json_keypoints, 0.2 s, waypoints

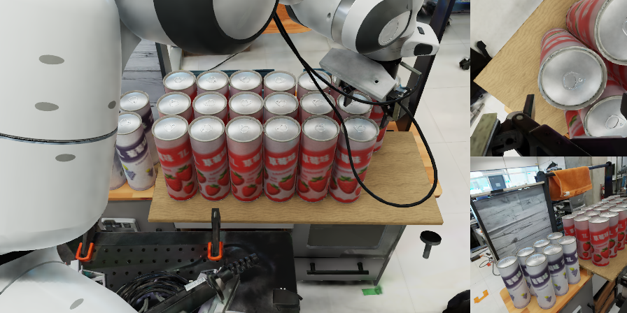R 525 -423 304, 3 -1 -100, 70 72 1, 88. Camera -131 -209 908, 66 6 -75, 5 -100 -4
{"arm": {"points": [521.1, -421.3, 423.7, 487.0, -461.9, 303.1, 562.4, -384.1, 304.3]}}

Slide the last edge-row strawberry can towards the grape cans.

{"arm": {"points": [506.2, -410.4, 462.5, 468.2, -448.8, 342.3, 544.0, -370.7, 342.7]}}
